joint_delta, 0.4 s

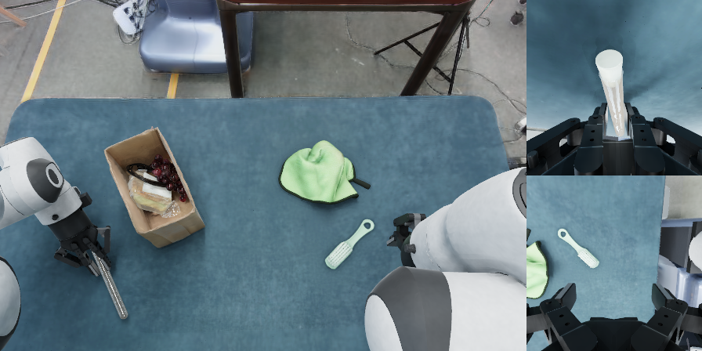R joints 0 -40 -1 -154 1 112 45, 324 -252 305, -3 2 -100, -100 2 3, 85. L joints 5 34 15 -118 -14 105 -44, 372 356 30, -62 -33 -71, 47 -88 -1, 19. Camera 252 -38 876, 39 0 -92, 1 -100 0

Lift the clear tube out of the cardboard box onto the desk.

L500500500500500500500513
